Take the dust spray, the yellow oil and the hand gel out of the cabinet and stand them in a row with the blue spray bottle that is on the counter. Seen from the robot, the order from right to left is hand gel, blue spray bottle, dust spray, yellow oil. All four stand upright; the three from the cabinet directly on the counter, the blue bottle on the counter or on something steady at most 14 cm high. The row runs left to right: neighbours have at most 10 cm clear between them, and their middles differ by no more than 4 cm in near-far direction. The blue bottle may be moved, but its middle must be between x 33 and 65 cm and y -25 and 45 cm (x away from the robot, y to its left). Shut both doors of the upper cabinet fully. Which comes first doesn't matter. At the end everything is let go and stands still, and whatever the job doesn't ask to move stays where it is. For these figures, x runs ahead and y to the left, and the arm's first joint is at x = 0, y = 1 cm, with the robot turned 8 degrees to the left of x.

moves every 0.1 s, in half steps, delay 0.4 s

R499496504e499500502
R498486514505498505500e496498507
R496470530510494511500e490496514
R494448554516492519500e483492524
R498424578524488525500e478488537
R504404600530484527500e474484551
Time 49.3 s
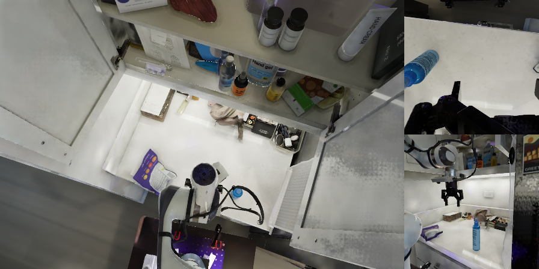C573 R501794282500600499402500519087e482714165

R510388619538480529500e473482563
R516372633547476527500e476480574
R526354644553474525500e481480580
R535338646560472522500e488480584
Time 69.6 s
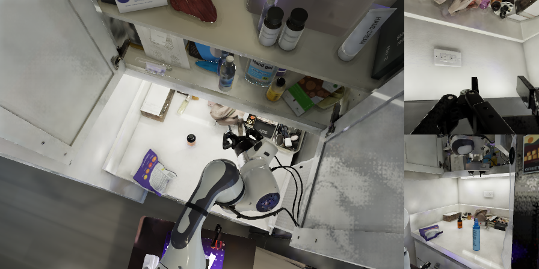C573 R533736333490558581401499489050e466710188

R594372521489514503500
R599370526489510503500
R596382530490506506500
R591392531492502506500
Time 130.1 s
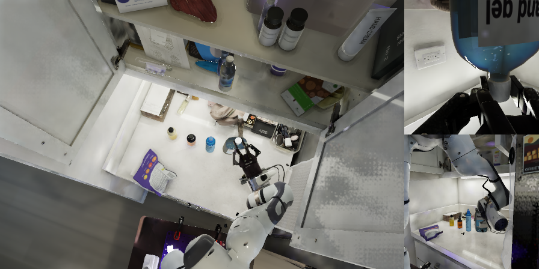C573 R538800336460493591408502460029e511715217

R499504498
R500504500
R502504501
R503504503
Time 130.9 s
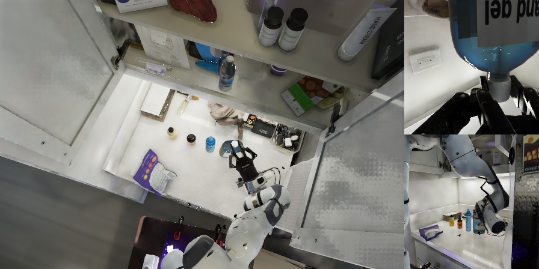C573 R535802334459493591409500459029e511714216

R504504501
R502504501
R502504501
R502504501500500500540
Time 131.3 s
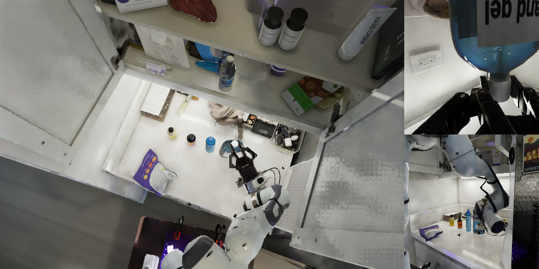C573 R535802335460494591408500460029e511714216

R502504501500500500540
R502504501500500500540
R500506500501498498540
R500508500499498498539
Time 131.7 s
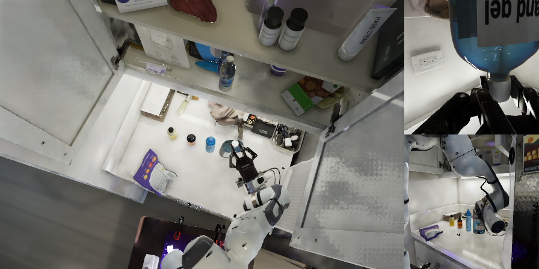C573 R535802335460494591408500460029e510714216

R500510500499498498530
R500510500499498498521
R500510500499498498511
R500510500
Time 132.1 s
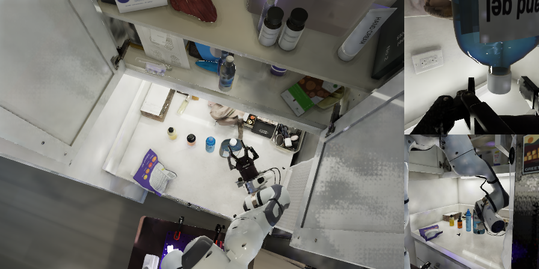C573 R535801335460494592408499460066e510714216

R500508500
R500508500
R500506500
R502504501
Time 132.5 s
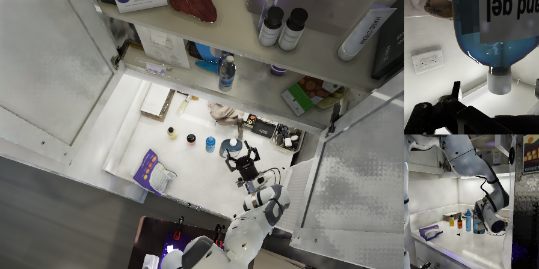C573 R535801335460494592408499460087e510714216

R501502502
hold
hold
R509480473
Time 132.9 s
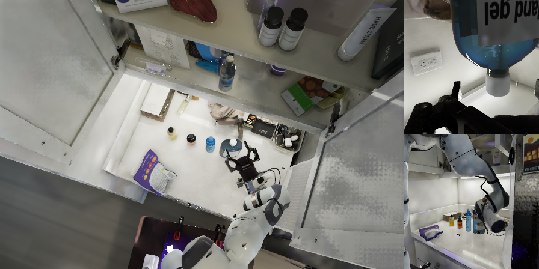C573 R535802334459495591409500459087e510714216

R516460446
R498422423497500497500
R471386409492498498500
R425364418486496496500
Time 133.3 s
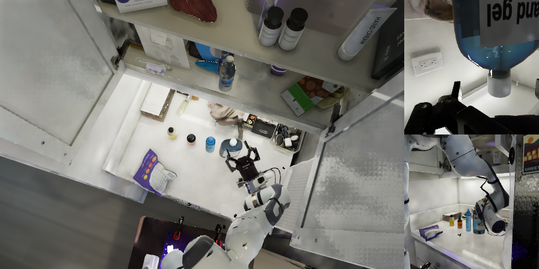C573 R536802334459495591409500459087e510714215

R422390436488498497500
R402396447485500496500
R386404453481500495500
R371400457477498494500
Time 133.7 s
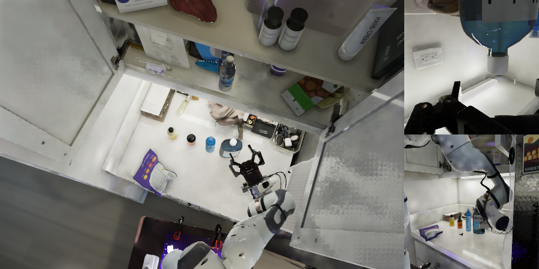C573 R537793327457498590410502457087e502711208

R365392455475498491500
R364388451473498491500
R367390448475500491500
R371394449476502489500
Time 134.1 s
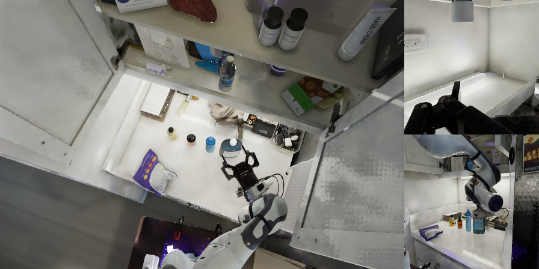C573 R524777322455506589411502455087e481709194

R375400450477504492500
R376404452477504492500
R378406455479506492500
R380402460481508495500
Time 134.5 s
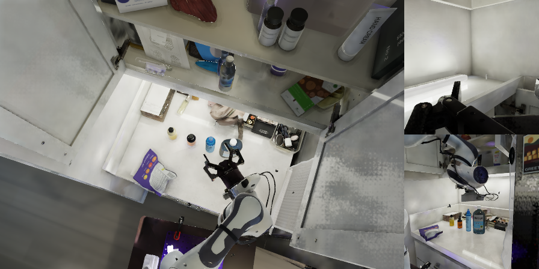C573 R506758318452518586413502451087e460715178

R381402464485510496500
R383402466486510496500
R382404468488512497500
R384404471488514499500
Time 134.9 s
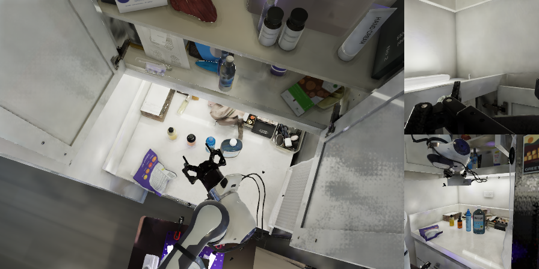C573 R489744313452528583414502450087e446725165

R384406471490516499500
R383406473491516502500
R383406473493516502500
R383406475493518502500
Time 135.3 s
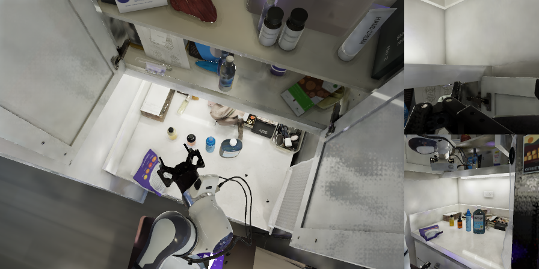C573 R469726307456536582412503452087e437737157

R383406475495520503500
R384408477495520503500
R385408480497522503500
R387410482499524504500
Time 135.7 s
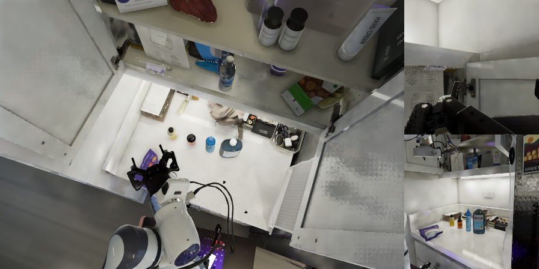C573 R451710302461538584410503457087e432744154

R386410484499526504500
R386412486498528506500
R384414485500528506500
R384414485500528506500
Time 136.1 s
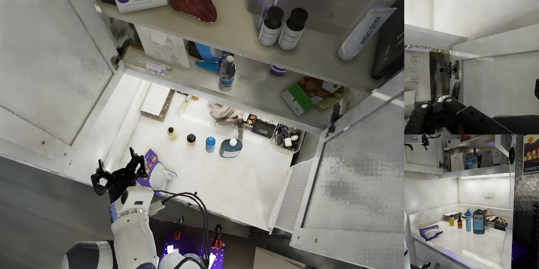C573 R433694297468537587407503464087e429749154

R382414485500528506500
R382412485500528506500
R391418489498524506500
R400424494498522506500
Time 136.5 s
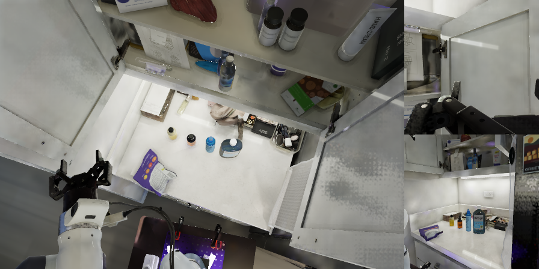C573 R415679293478534591403503476087e424751159

R436450506497514505500
R468472512494508507500
R490490514492502506500
R498500514490500508500
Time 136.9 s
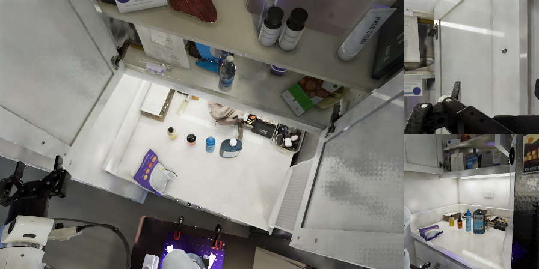C573 R398666288490530595401503488087e420750167

R497506510490500506500
R495510509490500506500
R494508509493500504500
R494506509
